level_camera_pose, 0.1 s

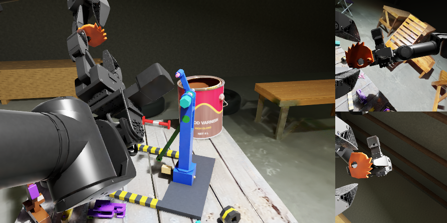R -159 86 549, -28 -49 83, 49 67 56, 68. L -164 71 570, 30 50 -81, -68 71 18, 55. Camera 467, 0 41 91, 100 0 0
R460521387472451583549567556068 L459518393530550419432571518055

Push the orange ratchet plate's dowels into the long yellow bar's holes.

R460520389471451582549567557069 L459518393530550419432571518014
